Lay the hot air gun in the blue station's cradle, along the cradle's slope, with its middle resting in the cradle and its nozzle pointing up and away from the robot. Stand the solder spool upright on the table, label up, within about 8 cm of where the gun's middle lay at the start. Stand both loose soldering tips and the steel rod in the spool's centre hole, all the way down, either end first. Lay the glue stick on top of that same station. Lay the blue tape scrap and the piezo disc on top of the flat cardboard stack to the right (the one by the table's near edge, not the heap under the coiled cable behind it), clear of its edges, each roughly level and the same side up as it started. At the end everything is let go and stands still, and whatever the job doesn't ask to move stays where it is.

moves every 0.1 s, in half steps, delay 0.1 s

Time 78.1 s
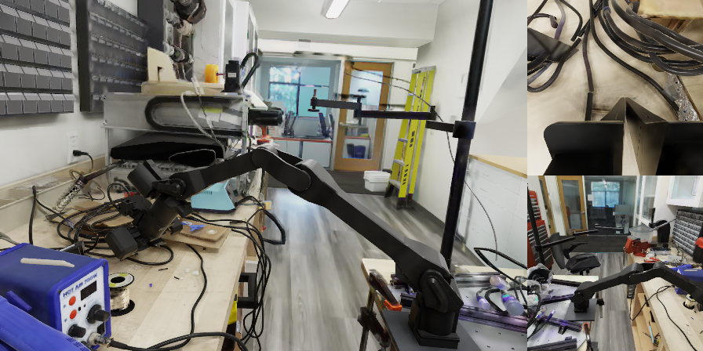C512 R428595448444576531547498588000

R526502500
R516496499
R506492499
R500480498
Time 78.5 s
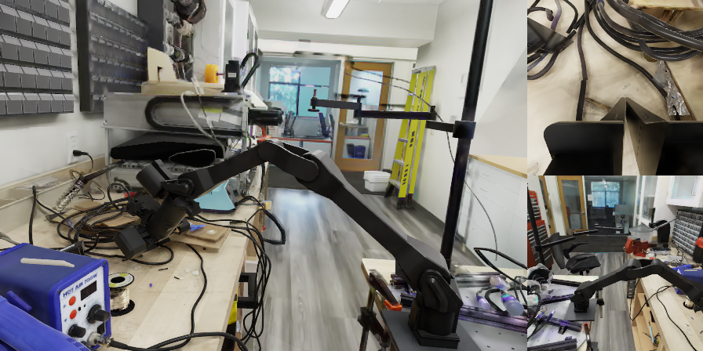C512 R432595448444577531547498588000

R500468498
R512460483500500500540
R525460466500500500540
R517480470500500500532
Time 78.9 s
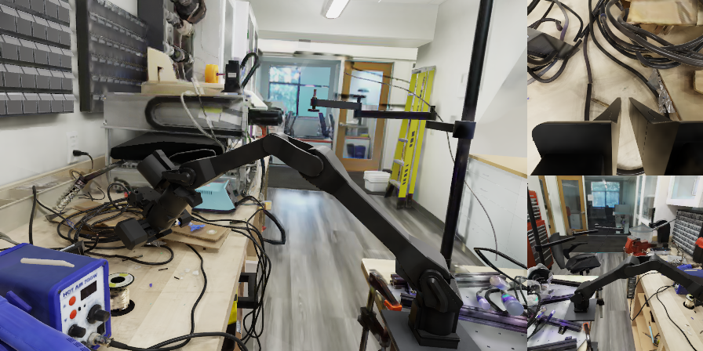C512 R434588445444577531546498589030

R505494489500500500510
hold
hold
hold
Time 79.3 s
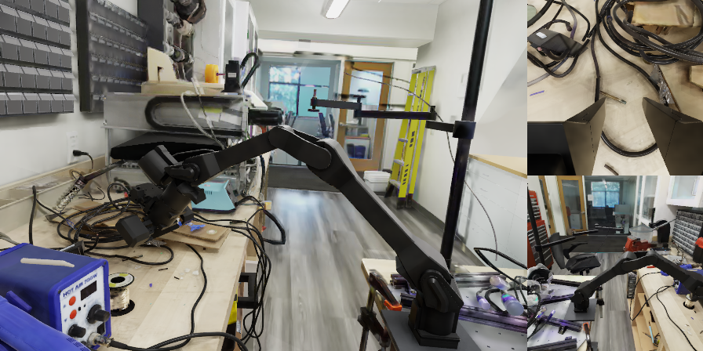C512 R435586444444577531547498588041

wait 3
R498502502500488500481
R492506501500476500481
R492508503500472500494
R492508501500472500508
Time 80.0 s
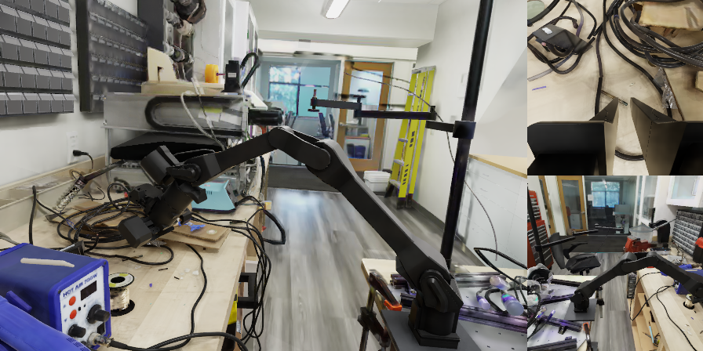C512 R434587444441577525538499593019

R492508499500470500500
R492508501500470500500
R494508499500470500500
R496510500500472500500
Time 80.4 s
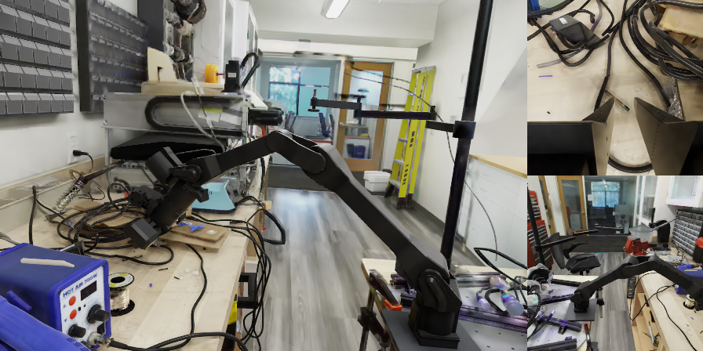C512 R432589444437577512518499598021

R498508500500472500500
R498508498500472500500
R498512498500482500500
R498516500500494500500
